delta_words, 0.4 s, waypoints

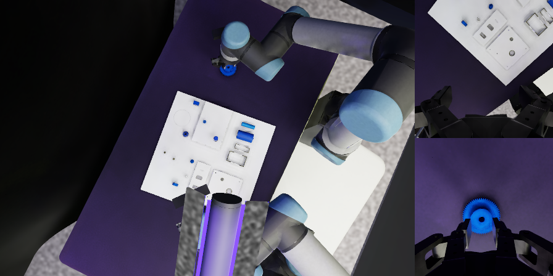R 78 1282 369, 0 100 0, 97 0 26, 28. L -9 1037 -132, 2 100 -3, 91 0 41, 85. Camera 1343, 0 100 8, 100 0 0

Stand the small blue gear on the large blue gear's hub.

R left 78 up 3 near 82 ccw 8 open 1 L right 0
